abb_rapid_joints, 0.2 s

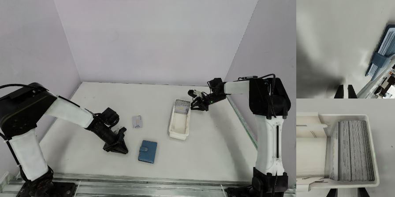R joints 5 129 91 -33 -41 -63, 476 -252 48, 21 67 -71, 96 -26 3, 24. L joints -37 102 43 -13 38 -42, 185 127 15, -19 -63 -75, 2 -77 64, 6. Camera -183 19 664, 76 0 -65, 2 -100 2
T_ROB_R: MoveAbsJ [4.6,129.0,91.5,-32.9,-40.7,-63.5], vmax, fine, tool0;
T_ROB_R: g_MoveTo 23.9;
T_ROB_L: MoveAbsJ [-37.3,102.1,42.5,-12.7,38.1,-41.9], vmax, fine, tool0;
T_ROB_L: g_MoveTo 6.3;

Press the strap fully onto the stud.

T_ROB_R: MoveAbsJ [6.0,131.8,92.3,-31.9,-41.1,-62.1], vmax, fine, tool0;
T_ROB_R: g_MoveTo 24.8;
T_ROB_L: MoveAbsJ [-30.1,107.0,34.8,14.8,55.2,-38.9], vmax, fine, tool0;
T_ROB_L: g_MoveTo 7.7;
